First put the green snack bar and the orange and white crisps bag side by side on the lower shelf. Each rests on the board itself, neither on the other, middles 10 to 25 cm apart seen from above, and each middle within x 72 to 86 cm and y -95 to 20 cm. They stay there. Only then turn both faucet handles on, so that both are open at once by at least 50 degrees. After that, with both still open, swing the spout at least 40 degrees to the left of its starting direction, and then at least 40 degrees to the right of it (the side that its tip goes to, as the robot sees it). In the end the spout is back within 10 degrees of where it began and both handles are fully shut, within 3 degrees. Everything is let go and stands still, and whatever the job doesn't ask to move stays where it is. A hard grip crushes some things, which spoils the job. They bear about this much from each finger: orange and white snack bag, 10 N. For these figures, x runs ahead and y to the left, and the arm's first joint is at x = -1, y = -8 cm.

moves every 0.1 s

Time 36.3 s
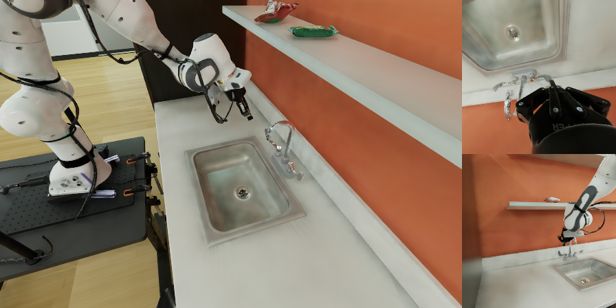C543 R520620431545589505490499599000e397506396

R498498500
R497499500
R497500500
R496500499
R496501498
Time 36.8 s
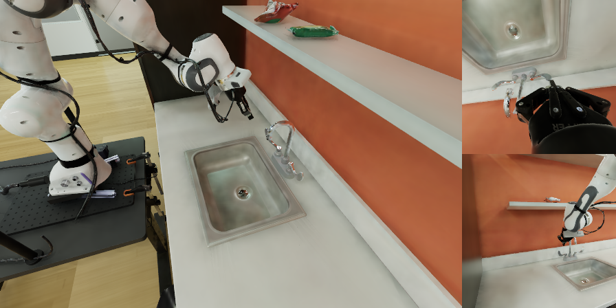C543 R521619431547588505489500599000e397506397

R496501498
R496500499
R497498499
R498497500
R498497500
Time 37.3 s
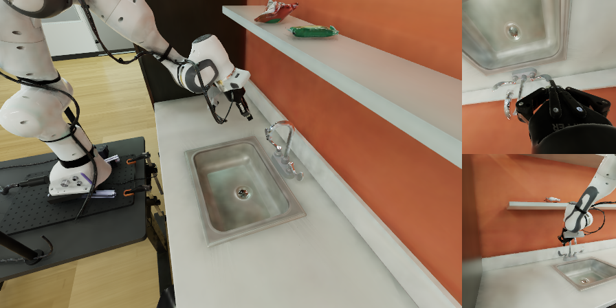C543 R520620431547588505489500599000e397506397

R499498500
R499499500
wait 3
R513505505
R526509510
R543515516
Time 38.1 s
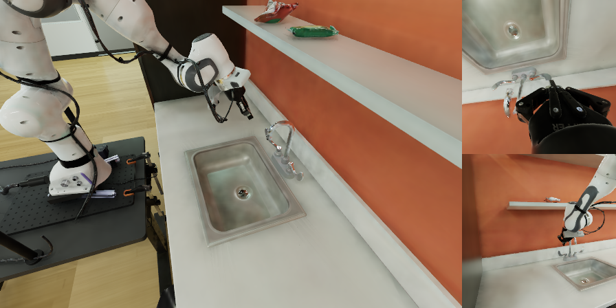C543 R521619432547588505489500599000e398507397

R558522521
R568528524
R573532525
R569537524
R564541522
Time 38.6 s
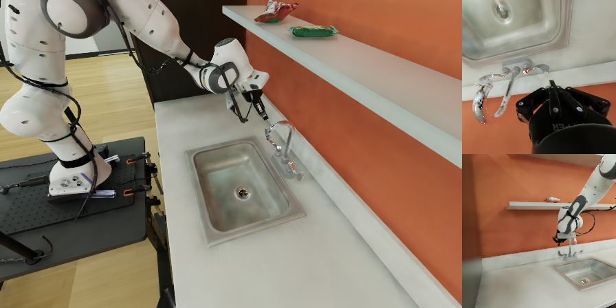C543 R539625439547588505489500599000e412518401

R552546518
R542549514
R534548510
R529545508
R512532499
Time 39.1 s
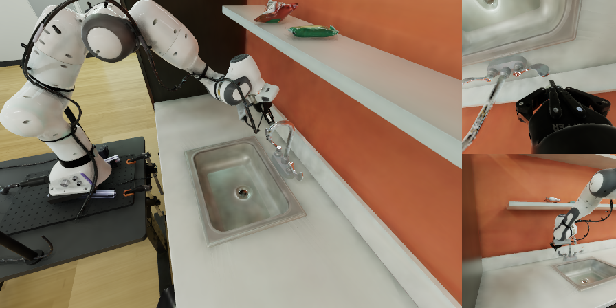C543 R549640442546589505489500599000e422531404

R496520491
R482511484
R470506479500502499500
R463503473500503500500
R459501469500504501500
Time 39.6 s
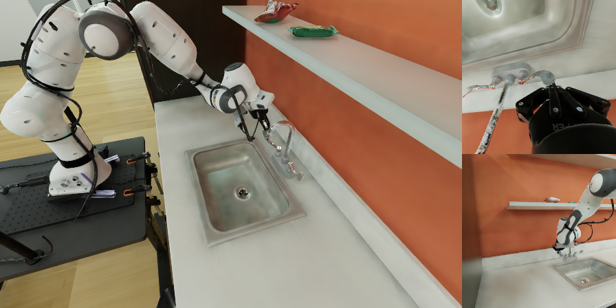C543 R544643437548588505491500600000e421529404

R459501464500505501500
R461501460500506501500
R466502459500506501500
R471503460500505502500
R471491472500504501500
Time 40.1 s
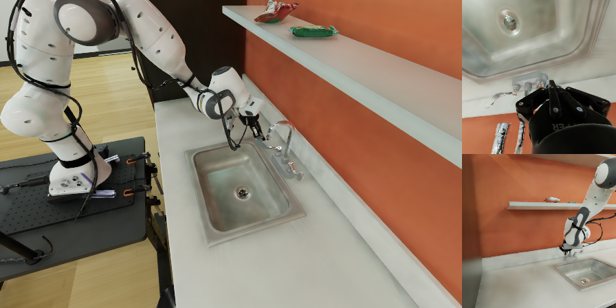C543 R534643423548588501497500600000e415521401

R471479483
R471469481
R472464474500500501500
R478473452500499501500
R484484433499497502500
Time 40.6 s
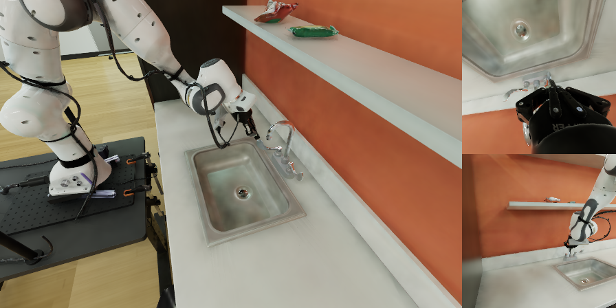C543 R527633414548588501499500600000e407513396

R495494423499497502500
R504499421
R517500428500499501500
R528500434
R542500443501500501500
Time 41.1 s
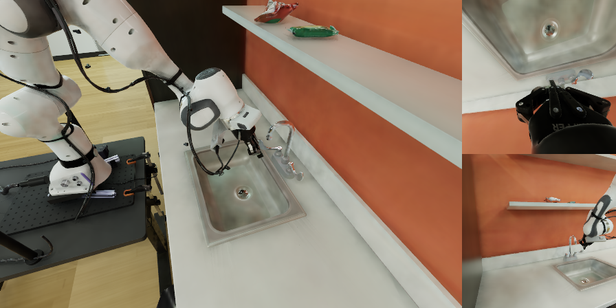C543 R528630384548588499499502600000e405512381

R555502448
R569504463
R579505476503498500500
R585507491503496500500
R589508500503496500500
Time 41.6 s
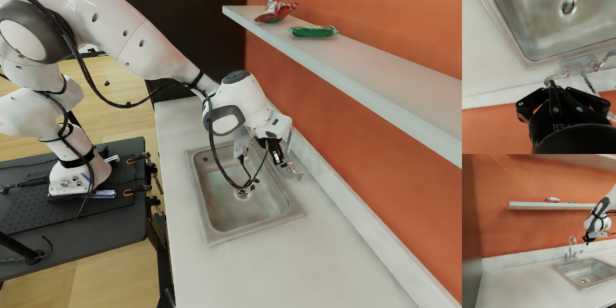C543 R548627371547588498499503600000e414521375

R587513504503496500500
R586518505503496500500
R571532505503496500500
R558544505503497500500
R544551503503498499500
